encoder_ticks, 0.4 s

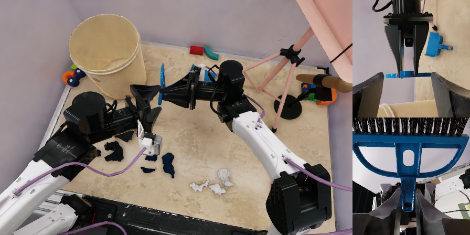R joints 28 122 92 17 -63 108, 383 87 259, -2 100 -9, -51 -9 -86, 18. L joints -23 68 55 -6 28 75, 347 100 281, 57 -77 -28, -50 -6 -86, 65. Camera 147 10 755, 32 6 -94, 19 -98 0
2365,3431,3092,2236,1327,3282,18,1790,2824,2674,1978,2369,2897,65

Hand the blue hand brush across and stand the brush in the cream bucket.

2365,3428,3091,2233,1331,3282,0,1782,2828,2679,1981,2360,2886,0
